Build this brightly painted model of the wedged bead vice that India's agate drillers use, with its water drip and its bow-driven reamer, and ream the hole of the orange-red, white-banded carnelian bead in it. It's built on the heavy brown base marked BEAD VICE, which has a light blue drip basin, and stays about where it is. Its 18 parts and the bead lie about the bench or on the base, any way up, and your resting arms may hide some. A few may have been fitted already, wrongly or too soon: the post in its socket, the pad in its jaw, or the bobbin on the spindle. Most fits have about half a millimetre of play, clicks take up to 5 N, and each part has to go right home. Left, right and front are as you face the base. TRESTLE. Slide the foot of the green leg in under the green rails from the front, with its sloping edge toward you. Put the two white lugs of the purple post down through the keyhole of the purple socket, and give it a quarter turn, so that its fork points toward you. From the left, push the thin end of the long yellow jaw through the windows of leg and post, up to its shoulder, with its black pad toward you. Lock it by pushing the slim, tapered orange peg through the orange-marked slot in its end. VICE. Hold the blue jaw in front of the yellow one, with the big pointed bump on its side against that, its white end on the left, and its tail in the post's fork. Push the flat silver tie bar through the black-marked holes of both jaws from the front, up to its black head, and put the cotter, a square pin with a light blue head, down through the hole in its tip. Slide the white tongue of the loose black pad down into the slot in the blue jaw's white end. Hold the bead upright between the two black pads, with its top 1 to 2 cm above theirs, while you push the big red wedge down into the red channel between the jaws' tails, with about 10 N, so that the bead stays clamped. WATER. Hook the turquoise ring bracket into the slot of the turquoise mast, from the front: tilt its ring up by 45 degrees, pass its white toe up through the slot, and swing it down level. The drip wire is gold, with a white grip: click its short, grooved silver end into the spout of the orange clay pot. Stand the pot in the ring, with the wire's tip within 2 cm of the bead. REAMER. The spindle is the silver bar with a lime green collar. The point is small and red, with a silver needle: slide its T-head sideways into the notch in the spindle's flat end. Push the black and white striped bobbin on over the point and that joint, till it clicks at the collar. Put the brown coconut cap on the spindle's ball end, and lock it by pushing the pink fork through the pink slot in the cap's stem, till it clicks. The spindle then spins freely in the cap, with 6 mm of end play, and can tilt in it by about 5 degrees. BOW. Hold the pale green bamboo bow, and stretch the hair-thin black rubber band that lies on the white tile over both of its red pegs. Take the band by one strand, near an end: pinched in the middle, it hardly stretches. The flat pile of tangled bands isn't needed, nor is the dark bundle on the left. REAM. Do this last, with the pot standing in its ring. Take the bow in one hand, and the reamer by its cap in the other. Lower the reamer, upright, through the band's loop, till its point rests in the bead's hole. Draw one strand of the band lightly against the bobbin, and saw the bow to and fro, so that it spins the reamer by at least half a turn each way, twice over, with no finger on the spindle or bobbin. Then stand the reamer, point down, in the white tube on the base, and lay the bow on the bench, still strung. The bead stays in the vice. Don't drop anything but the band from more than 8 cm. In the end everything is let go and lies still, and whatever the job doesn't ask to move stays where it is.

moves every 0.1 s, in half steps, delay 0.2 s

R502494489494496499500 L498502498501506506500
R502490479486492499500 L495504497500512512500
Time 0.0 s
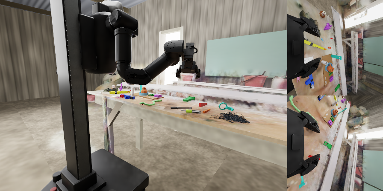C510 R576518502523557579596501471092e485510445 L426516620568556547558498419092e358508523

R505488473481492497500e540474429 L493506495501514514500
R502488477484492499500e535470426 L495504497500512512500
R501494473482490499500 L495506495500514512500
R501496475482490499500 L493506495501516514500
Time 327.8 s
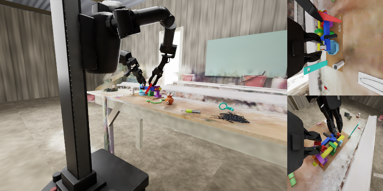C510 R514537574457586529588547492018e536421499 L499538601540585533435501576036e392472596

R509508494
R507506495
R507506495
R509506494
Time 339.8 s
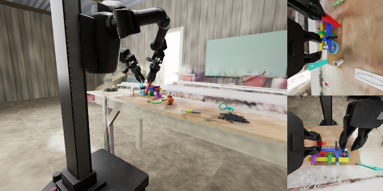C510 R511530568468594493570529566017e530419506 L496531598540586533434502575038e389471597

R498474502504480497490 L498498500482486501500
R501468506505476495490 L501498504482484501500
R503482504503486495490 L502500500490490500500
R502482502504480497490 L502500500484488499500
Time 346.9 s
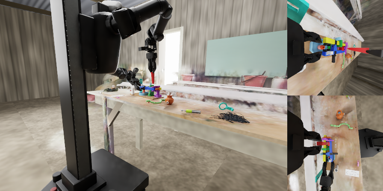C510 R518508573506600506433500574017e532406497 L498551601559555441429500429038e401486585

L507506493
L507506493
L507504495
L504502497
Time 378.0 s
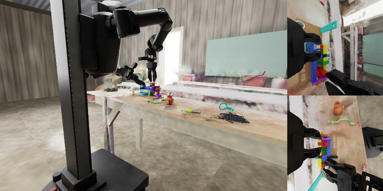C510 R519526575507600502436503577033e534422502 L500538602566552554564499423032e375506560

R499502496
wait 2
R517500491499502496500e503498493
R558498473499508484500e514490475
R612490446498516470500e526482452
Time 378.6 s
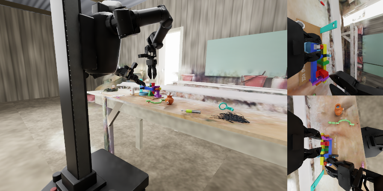C510 R519522575507600502436503577033e534419500 L500538602566552554564499423032e375506560

R645480418499520462500e533476429
R660466399500524457500e536472408
R653454384504528457500e533476396
R632448378509530460500e529482385
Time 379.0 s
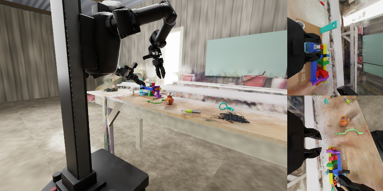C510 R544519563530595500448516584033e539416489 L500538602566552554564499423032e375506560

R597448378512530465500e523490384
R563450391515528473500e516500389
R533456406519524480500e509508399
R513466426518520486500e504512414
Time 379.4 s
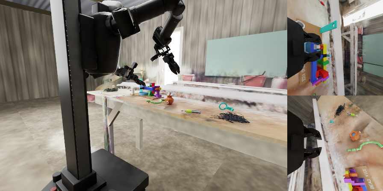C510 R570507540556583497474521594033e545413467 L500538602566552554564499423032e375506560

R498476447515516493500e500514437
R494488471509510496500e499508464
R496496489e499502486
R499500496
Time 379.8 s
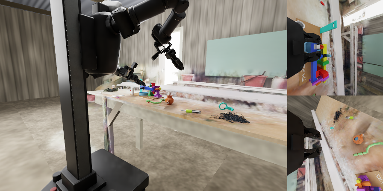C510 R573501526563577498489511599033e546415452 L500538602566552554564499423032e375506560

hold
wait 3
R515498495502500500500e500504488
R559494487509506494500e499514464
R615490470518512488500e496528436
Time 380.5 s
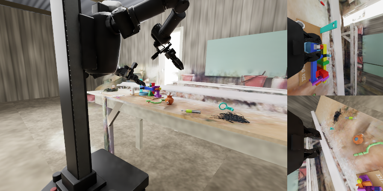C510 R573500525564577499490510599033e546416449 L500538602566552554564499423032e375506560

R656496440522516486500e489546410
R676508406524522485500e481566398
R673536372520522486500e473586397
R651576350512520490500e464604405
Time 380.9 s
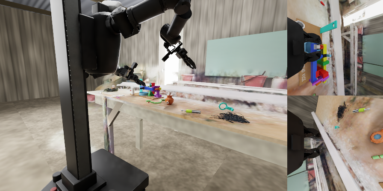C510 R598499518570571504497498600033e544423436 L500538602566552554564499423032e375506560

R611618345507516497500e457618423
R567652357505512505500e452620442
R521670392502506510500e453618466
R493660428500500512500e458602483
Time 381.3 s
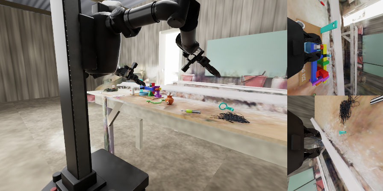C510 R626516489575566502508489599033e537444418 L500538602566552554564499423032e375506560

R476634458500498512500e467578496
R482580479500498508500e480546502
R491532496e492518501
hold
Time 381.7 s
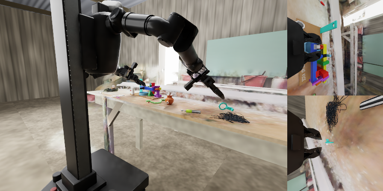C510 R624546475570572502508490599033e529462414 L500538602566552554564499423032e375506560

hold
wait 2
R506504499502500500495
R508508499500502500495
R508510499
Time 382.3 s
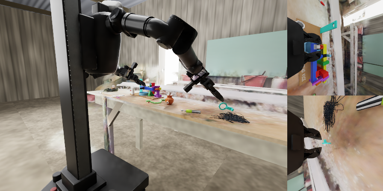C510 R624548475569572502508490599033e528465414 L500538602566552554564499423032e375506560

R506508501
R508508500
R506508501
R506506501
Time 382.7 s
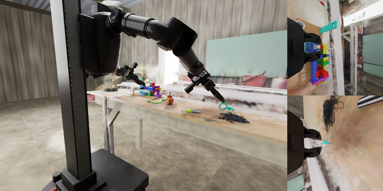C510 R626550475569572501509490599029e528466416 L500538602566552554564499423032e375506560

R506506499
R506506499
R504506499
R504506501
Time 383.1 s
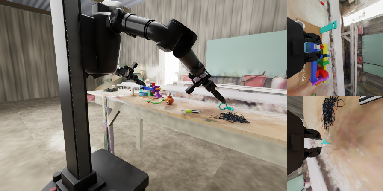C510 R627551475569572501509490599029e528467417 L500538602566552554564499423032e375506560

R504506501
R504506501
R506506501
R506508501
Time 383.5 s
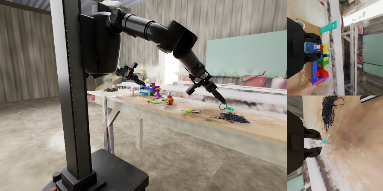C510 R628552475569572501509490599029e529468418 L500538602566552554564499423032e375506560

R506506501
R502504502
hold
hold
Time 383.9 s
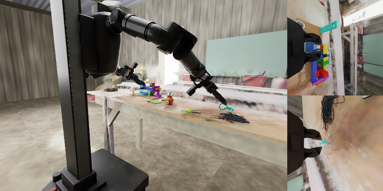C510 R629554475569572501509490599029e529470419 L500538602566552554564499423032e375506560

hold
hold
R500500500500500500471
R500500500500500500471
R500500500500500500480
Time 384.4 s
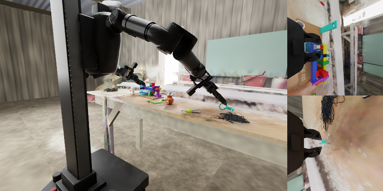C510 R629554475569572501509490599025e529470419 L500538602566552554564499423032e375506560

R500500500500500500496
R500500500500500500495
R500500500500500500495
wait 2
R500488500
R500476500
R502466500
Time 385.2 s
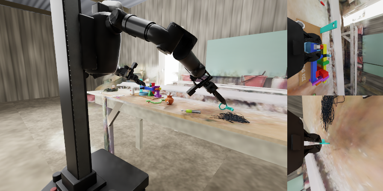C510 R629553475569572501509490599005e529469419 L500538602566552554564499423032e375506560

R502468498
R502468498
R502468500
R502478500
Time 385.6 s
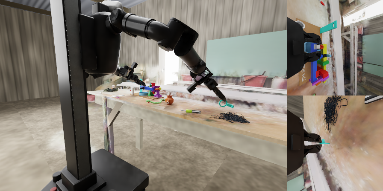C510 R629548475569573501508490599005e530466417 L500538602566552554564499423032e375506560

R502492500
hold
hold
hold
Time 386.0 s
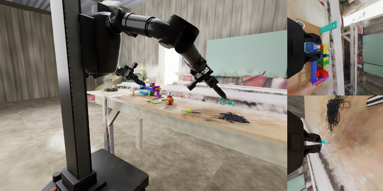C510 R629545475569572501508490599005e530463416 L500538602566552554564499423032e375506561

L500458500500500502500
L500414500498502502500
L503420507498516502500
L498464511500528508500e491460569
L481494518501532514500e477452573
L475498519501532516500
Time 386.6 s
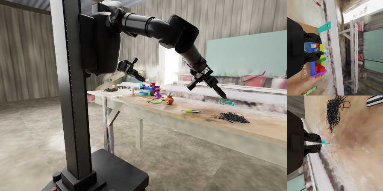C510 R629545475569572501508490599005e530463416 L500528600568556547557500418032e376503566

L463500521499530516500
L460498524499530514500
L448502528499530514500
L440504529499530514500
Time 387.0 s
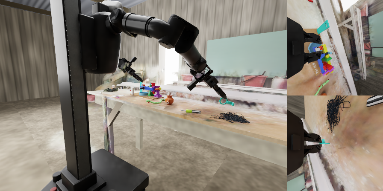C510 R629545475569572501509490599005e530463416 L495529601571565528535503406032e370493579

L433508531499530516500
L428510530499530516500
L449506524500518510500
L451506521500514508500
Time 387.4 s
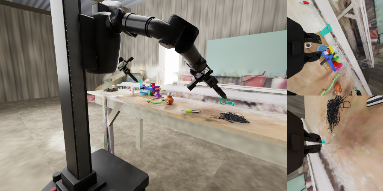C510 R629545475569572501509490599005e530463416 L483530605568572510512502401032e361480588

L442508517498522511500
L438508528500520512500
L440508526500518510500
L435510522498520509500
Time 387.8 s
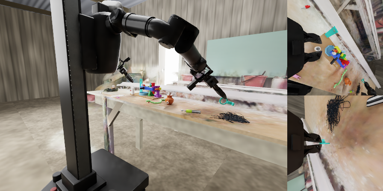C510 R629545475569572501509490599005e530463416 L471531609564577499497501400032e354470591

L428512526498518511500
L428512528500518510500
L429512525500518510500
L433512525498514509500
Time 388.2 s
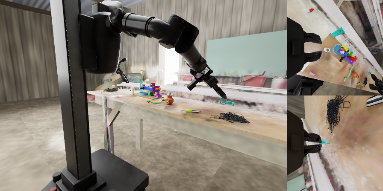C510 R629545475569572501509490599005e530463416 L458533614558581489482499402032e347461591

L458508516499508504500
L466506514501506504500
L467506506499510504500
L465508511499508504500
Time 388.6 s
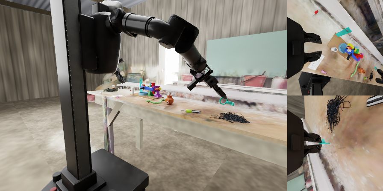C510 R629545475569572501509490599006e530463416 L447534618553583483473498404032e343456590

L473506509499504504500
L477506508499504504500
L483504505
L487502507500502502500
